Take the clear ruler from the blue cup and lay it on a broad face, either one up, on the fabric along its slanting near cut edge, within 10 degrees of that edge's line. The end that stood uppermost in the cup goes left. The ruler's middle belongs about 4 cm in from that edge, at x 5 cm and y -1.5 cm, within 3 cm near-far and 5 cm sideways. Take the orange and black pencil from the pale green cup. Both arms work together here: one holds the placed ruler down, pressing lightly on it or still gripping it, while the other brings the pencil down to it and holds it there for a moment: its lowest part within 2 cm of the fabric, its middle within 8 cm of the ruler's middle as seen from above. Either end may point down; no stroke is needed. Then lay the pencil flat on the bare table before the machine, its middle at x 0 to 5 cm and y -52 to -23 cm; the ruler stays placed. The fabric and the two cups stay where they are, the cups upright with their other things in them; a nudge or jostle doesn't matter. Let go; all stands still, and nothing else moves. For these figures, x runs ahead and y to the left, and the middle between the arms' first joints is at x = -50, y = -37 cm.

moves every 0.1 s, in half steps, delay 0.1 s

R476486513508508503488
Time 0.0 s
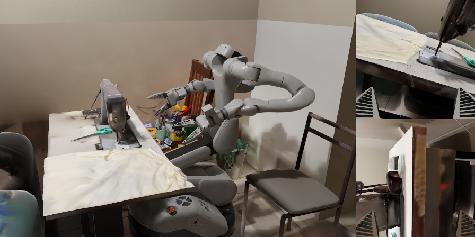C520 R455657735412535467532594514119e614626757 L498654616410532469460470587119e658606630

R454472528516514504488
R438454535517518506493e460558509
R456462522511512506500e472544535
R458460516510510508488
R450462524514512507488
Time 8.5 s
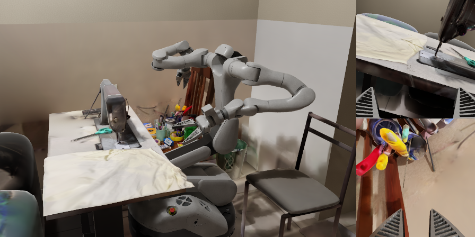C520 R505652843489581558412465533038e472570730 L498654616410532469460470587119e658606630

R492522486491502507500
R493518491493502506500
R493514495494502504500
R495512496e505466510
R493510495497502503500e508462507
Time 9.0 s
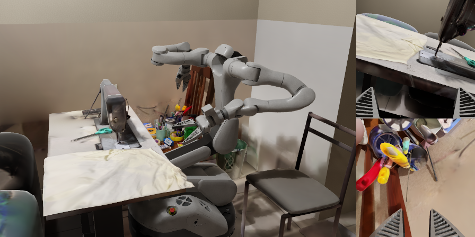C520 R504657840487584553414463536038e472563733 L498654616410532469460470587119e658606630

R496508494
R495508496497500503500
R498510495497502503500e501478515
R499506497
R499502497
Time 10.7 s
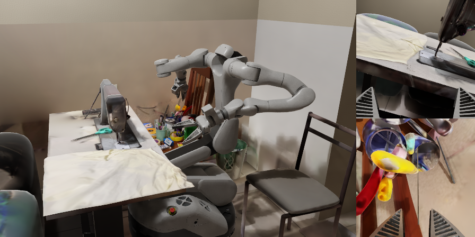C520 R504675844500580560419465547038e475579722 L498654616410532469460470587119e658606630

R497514509e488470526
R490514509
R491512507
R493510508
R495510507e492472523
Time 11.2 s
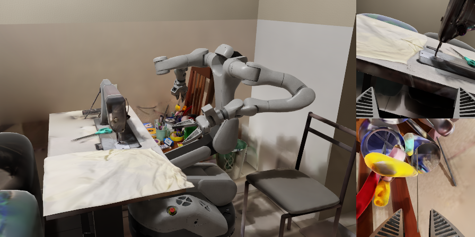C520 R503678845499580560419465547038e473576726 L498654616410532469460470587119e658606630

R498510506e490466526
R492506505
R494506504
R497504503e496484516
Re497484514
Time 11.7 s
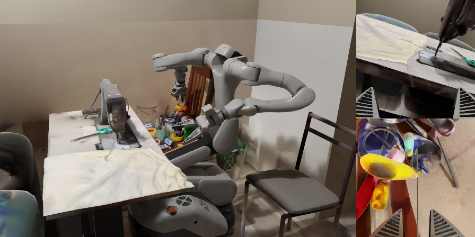C520 R503680846500580560419465547038e472573729 L498654616410532469460470587119e658606630

R496500500
hold
hold
hold
hold
hold
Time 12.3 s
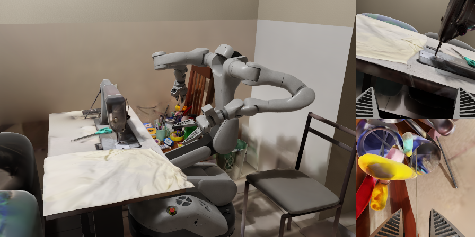C520 R503680846499580560419465547038e471571730 L498654616410532469460470587119e658606630

hold
R500500500500500500495
R500500500500500500495
R500500500500500500490
R500500500500500500490
R500500500500500500490
R500500500500500500490
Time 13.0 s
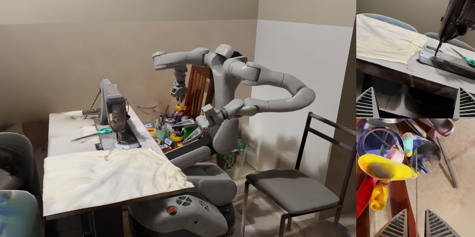C520 R503680846499580560419465547021e471571730 L498654616410532469460470587119e658606630

R500500500500500500490
R500500500500500500492
R500500500500500500494
R500500500500500500495
R500500500500500500495
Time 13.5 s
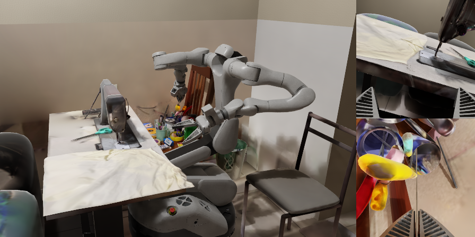C520 R503680846499580560419465547002e472571730 L498654616410532469460470587119e658606630

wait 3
R500500500500500500505
hold
R504476500
R510450497
R508434495 L483496522498508499495
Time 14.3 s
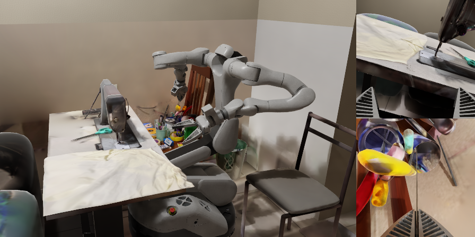C520 R504675847500580560418465546001e473566729 L498654616410532469460470587119e657607628

R508430490e527418491 L465492543497516497495
R505428491e533410491 L455490554495520496500
R504424495 L454486555492522497494
R505426491 L455486554492522497495
R508428490 L455486554494520498500
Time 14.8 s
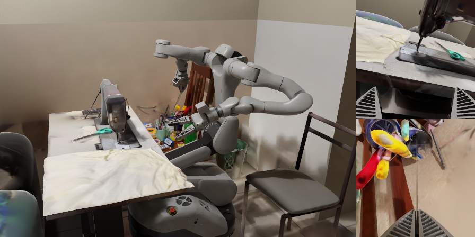C520 R507657845500580560418465546001e480548728 L489653628408534482473475593107e650612620

R511430498494506511500 L453486557492522499493
R517434506489514519500 L453486564492524499495
R515444510488516521500e527430548 L460490558492520499500
R515448506488516521500e523448543 L460488556491520501494e430510440
R516448504486516520500 L457490559489522500493e421506437
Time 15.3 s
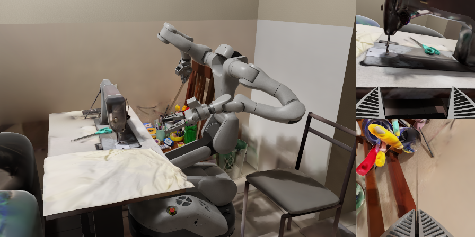C520 R511641846495584554428459556001e491530732 L479650642406535497489480597099e636618608

R514452503487514519500 L460490556489520500495
R508454501485512518500e530456539 L463488554489518502494
R505452498482512519500e525464541 L461488558486520503495
R505458498485510518500 L463488554486518503500e416502456
R500464494484508515500 L463486554485518505494e412504461
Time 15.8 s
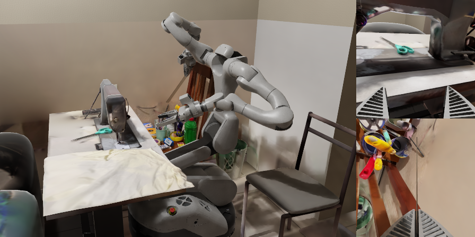C520 R515628847488589545441457569001e499519741 L471650657407535509506489599088e618621597

R493464489482508515500 L463486559483520506495
R490464492482506513500 L465484553483518506500
R484474486481504512500 L464480551480516508493
R478478479479502511500e551466519 L467482556479516509495
R476482478479502509500e559466513 L465478553481516512500
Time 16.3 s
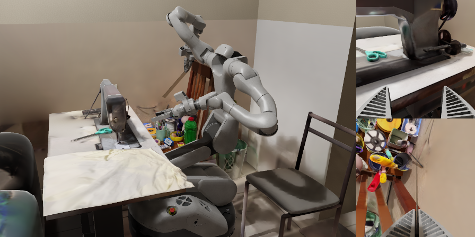C520 R513622843481594530449465578001e506512748 L464649674408534520523502597075e599626593

R465486474478498507500 L468482557481516512493
R459492466475496505500 L474488565481518512493
R463496467475496504500 L476488559481516510500
R459504461476494502500e527484525 L478490558481516510494
R453512455475494499500e524488528 L482492566481518512495
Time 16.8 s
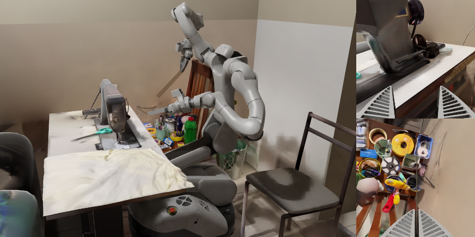C520 R503621835478597509447481583001e514508754 L459648690409531529536520591065e582634595

R453508459477494500500 L485494558481518510500
R456512458477494500500 L487494553483518511494
R456518452477494498500 L489496553483518511495
R455522449478494496500 L492500557483518511500
R473512469486496497500 L492498533489510507500
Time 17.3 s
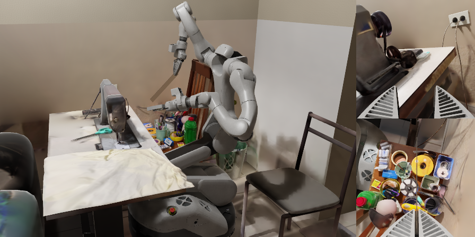C520 R491625823480597487442499581001e516506760 L458649706413528540548536580055e570635597

R476514468488498498500e512496519 L495500530491510507500
R466522453484496498500e511496521 L500504540488516508500
R458522446482496498500 L501504549488520510500
R475516465488498498500 L496498528492512510500
R482520463491498497500 L500500530493512508500
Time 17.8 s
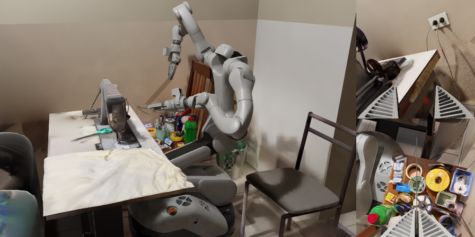C520 R484630813483595474439510579001e515507765 L458650715416527547554545571055e562633598

R476528449489500496500e505498508 L506506541491518507500
R476532438488500493500e507498511 L509506546490522509500
R484516462492500497500 L501500526493512508500
R486518463496502499500 L504504525495514509500
R486528446495504496500 L512510536495520509500
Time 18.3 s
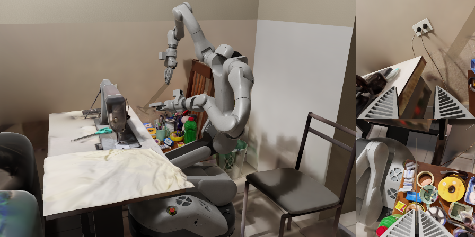C520 R479636802486594467439518577001e515507766 L461653723422526556560552560055e558630597

R489534436494504493500e498500482 L515514540492522510500
R494522464e511494498 L507504522495514507500
R497518463501506498500 L509506522496514505500
R497528445501506498500 L516512532495520507500
R498534435500508496500 L522516538495524509500
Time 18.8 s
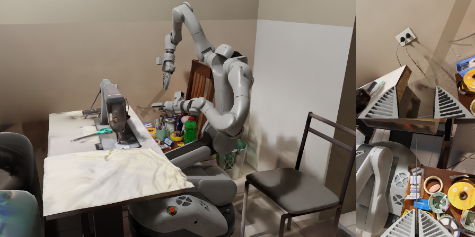C520 R476643788488593465442522579001e515507762 L465656733431524569567559546055e556627595

R502522460500506496500 L511508521497514508500
R506522462502506494500e510496478 L511508521497514508500
R504530448504508495500e515496471 L521514529497520508500
R504530442503510497500 L522516532497524508500
R504520461503506497500 L513510522498516506500
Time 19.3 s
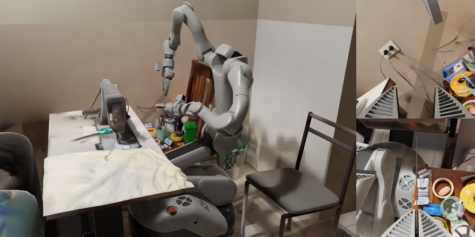C520 R477650776490594467447523582001e515507755 L469660739441523577569563535055e554625595

R505518468503506497500 L512506519498514506500
R505518470503506497500e518494492 L516506521498514506500
R509518471503506497500e523490502 L513506518498512506500
R501510475 L512506515499510504500
R503508480 L510506512499508504500
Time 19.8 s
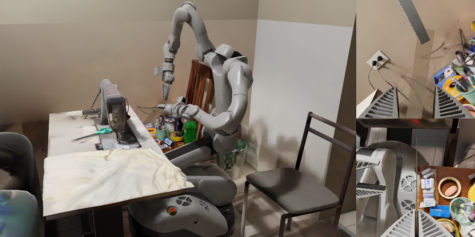C520 R478655767490595469452523585001e518506751 L473662744449522583570567525055e551625596

R503508486503504499500e520492516 L508504512499508504500
R502506488e524488526 L507502509499506502500
R498502489 L505500508
R498502489 L506502507499504502500
R500504489e516494527 L506504507499506502500
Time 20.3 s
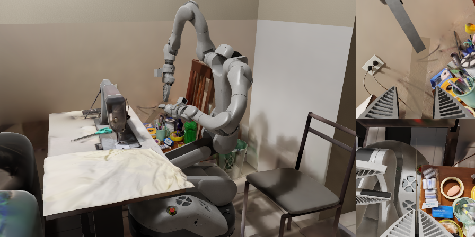C520 R478656764491595471453522585001e521505754 L474663745452522585570568522055e550625596

R502506490501504498500e519492535 L506502507499506502500
R500502489 L506502507
R498500495 L504500506e503508503
Re505498510 L503500503
hold
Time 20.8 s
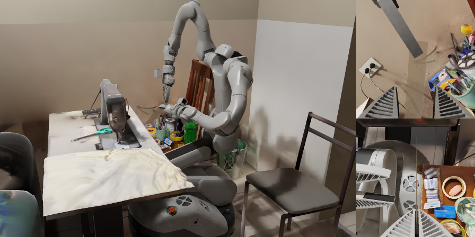C520 R478657763491595471454522586001e523504758 L475663746454522586570568520055e550625597

hold
hold
hold
L491502518497504508500
L483506530495504513500
L484504532495504513500
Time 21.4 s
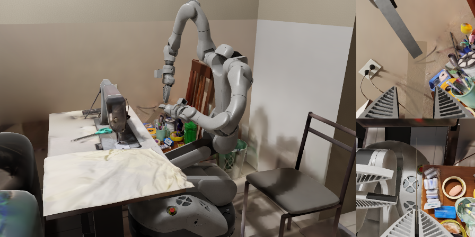C520 R478657763491595471454522586001e523504759 L473664749455521587567572517055e549626598

L490500520497502508500
L490500515
L490504515
L488506515
L490506511
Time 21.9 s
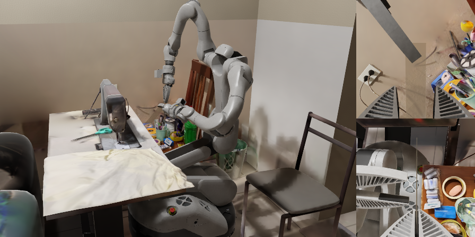C520 R478657763491595471454522586001e523504759 L472665753455520587565574516055e545628602

L490504509
L491504507
L491506507
L491506507
L492504505
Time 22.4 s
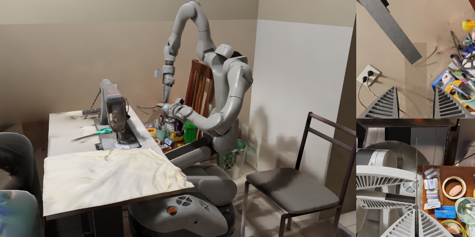C520 R478657763491595471454522586001e523504759 L470665756455520587565574516055e543629604

L495504502500500500495
L496504499500500500495
L498500499500500500492
L500498500500500500492
L500498500500500500492
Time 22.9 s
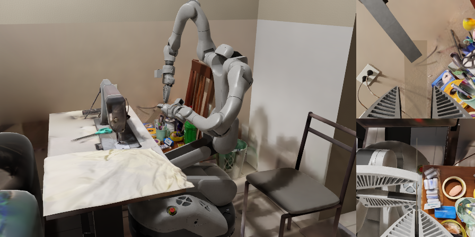C520 R478657763491595471454522586001e523504759 L469666756455521587565574516043e542630605

L500500500500500500492
L500500500500500500492
L498500499500500500492
L498500499500498500492
L498500499500498500492
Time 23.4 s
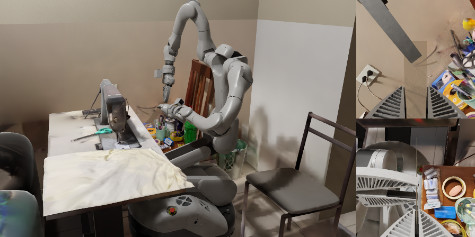C520 R478657763491595471454522586001e523504759 L469666757455521587565574516032e542629605

L498500499500500500492
L498500499500500500495
L500500500500500500506
hold
hold
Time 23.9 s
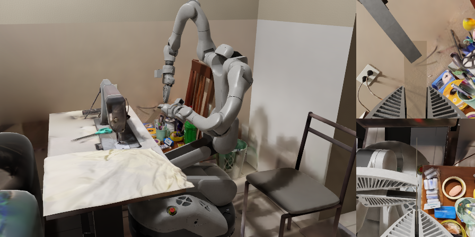C520 R478657763491595471454522586001e523504759 L469666757455521587565574516031e542629605

hold
hold
R500500500500500500535
R500500500500500500535
R500500500500500500522
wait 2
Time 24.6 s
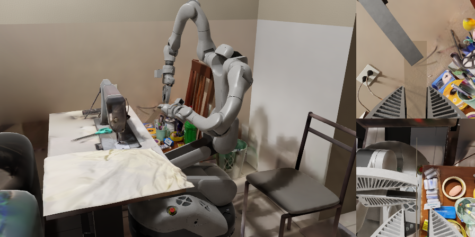C520 R478657763491595471454522586034e525503759 L469666757455521587565574516031e542629605

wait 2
R509490505
R519480513
R531466524e566484524
R539456532e584484531
R521464535 L525488507485506501500
